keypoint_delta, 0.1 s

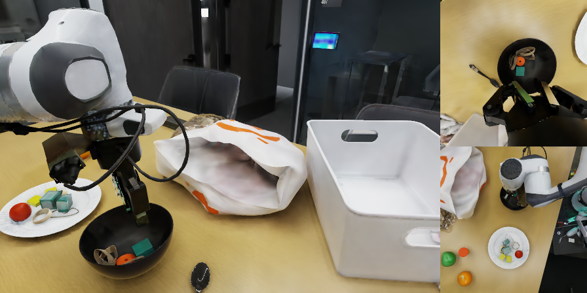R -166 349 415, 9 100 -3, -56 8 83, 46. Camera 447, -1 45 89, 100 3 0

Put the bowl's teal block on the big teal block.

R503507499509496497512500499
